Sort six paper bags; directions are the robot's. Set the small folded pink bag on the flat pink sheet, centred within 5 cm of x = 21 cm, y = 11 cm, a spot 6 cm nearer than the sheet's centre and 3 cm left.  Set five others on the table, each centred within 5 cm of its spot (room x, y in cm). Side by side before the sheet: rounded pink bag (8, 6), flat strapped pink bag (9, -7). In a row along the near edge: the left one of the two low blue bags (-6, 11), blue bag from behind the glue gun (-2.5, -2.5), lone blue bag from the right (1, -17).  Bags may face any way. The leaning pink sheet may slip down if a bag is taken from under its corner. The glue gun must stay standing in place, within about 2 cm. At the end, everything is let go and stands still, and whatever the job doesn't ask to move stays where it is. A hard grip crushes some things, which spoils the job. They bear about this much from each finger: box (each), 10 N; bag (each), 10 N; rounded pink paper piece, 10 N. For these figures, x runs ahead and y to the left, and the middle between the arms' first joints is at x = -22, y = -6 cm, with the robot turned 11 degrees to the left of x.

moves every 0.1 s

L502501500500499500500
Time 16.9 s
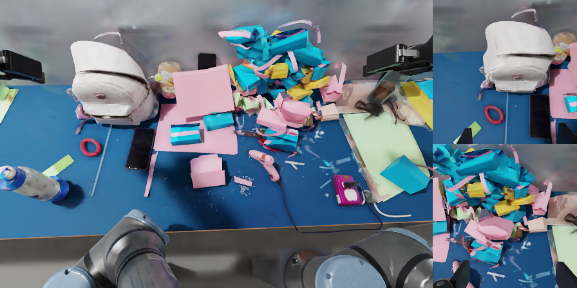C564 R585583329498587549600500505088 L414585322495587549600502507088

L506503500499497498500
L512505499497493497500
L520508498496489495500
L526511497495485494500
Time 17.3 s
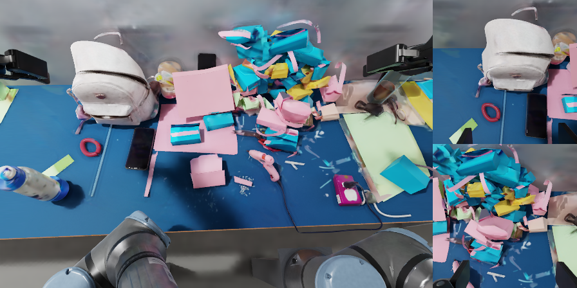C564 R585583329498587549600500505088 L416586322495588547599500510088

L531513497494482494500
L534513496494479494500
L535513495495478494500
L534512495496478495500
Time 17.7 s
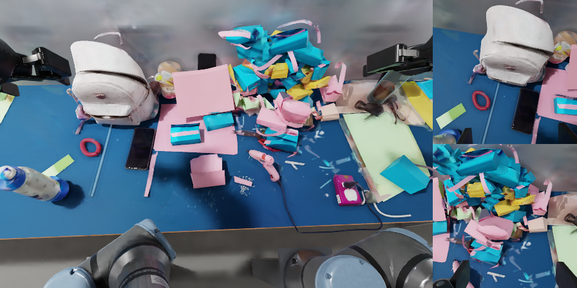C564 R585583329498587549600500505088 L424589321492591541596495528088

L531510495497479496500
L526508495498482497500
L520506496499487498500
L513504497499491499500
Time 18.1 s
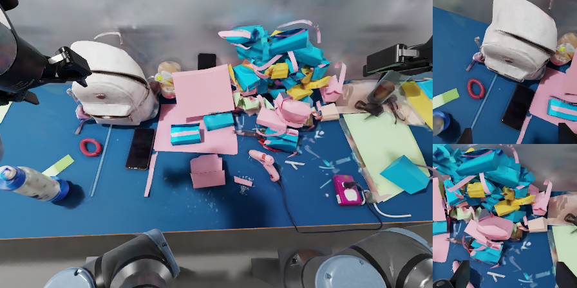C564 R585583329498587549600500505088 L431591320489592538590493542088

L508502499499495499500
L504501499
hold
hold
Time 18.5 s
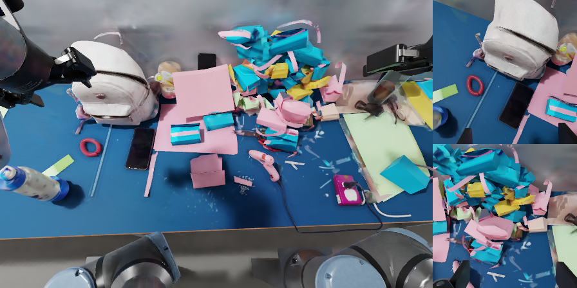C564 R585583329498587549600500505088 L432592319488592537589493545088

hold
L500501501
L501504505500498499500
L502509510500495497500
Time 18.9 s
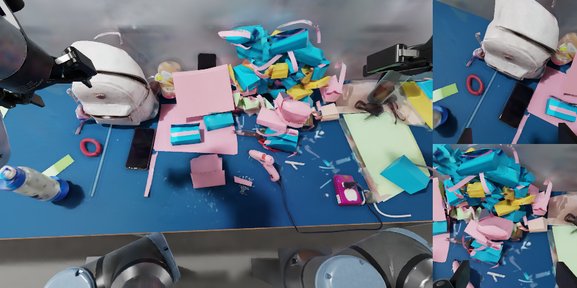C564 R585583329498587549600500505088 L433592320488592537589493546088

L503515516499492495500
L505522522498488493500
L508530528497484490500
L511537532496481489500
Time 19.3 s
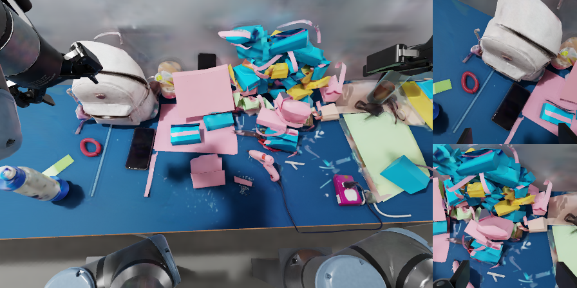C564 R585583329498587549600500505088 L434596324490593535584489554088

L515544536495478487500
L519551539494475487500
L524558540493473487500
L528564540492471487500
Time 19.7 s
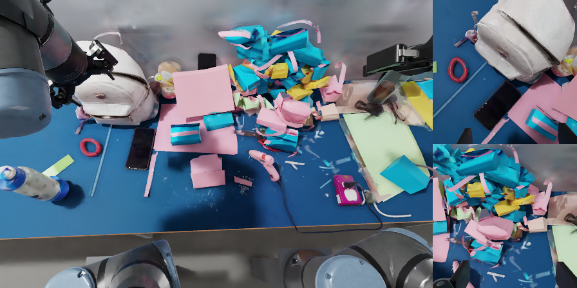C564 R585583329498587549600500505088 L438608334494596529570483570088

L533570539491469487500
L536574536491468488500
L540578533490467489500
L542580529490467490500
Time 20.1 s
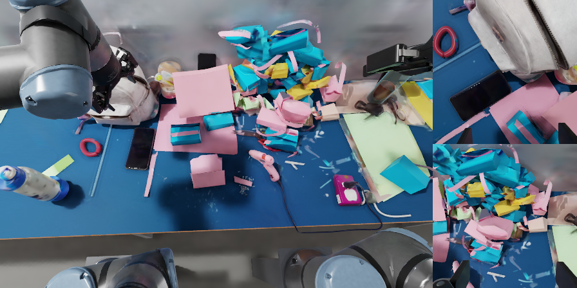C564 R585583329498587549600500505088 L446625343498598520547483587088

L544582524489467492500
L545581519489468493500
L545580513489469495500
L544577508490470496500
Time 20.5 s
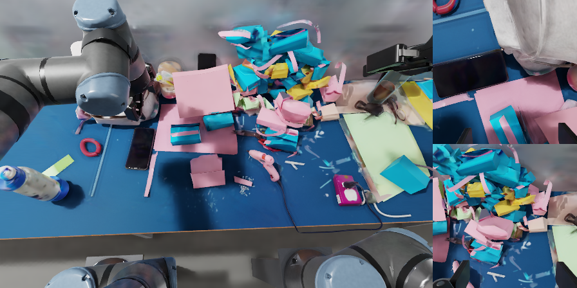C564 R585583329498587549600500505088 L457644348500599511521489597088

L542573504491472497500
L538567501492474498500
L534560498493477499500
L529552496494481500500
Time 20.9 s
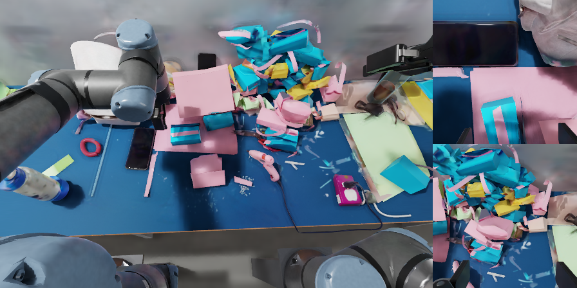C564 R585583329498587549600500505088 L466660349500600504499496600088

L523542496495485500500
L517530496496489500500
L510520497497493500500
L506511498498496500500
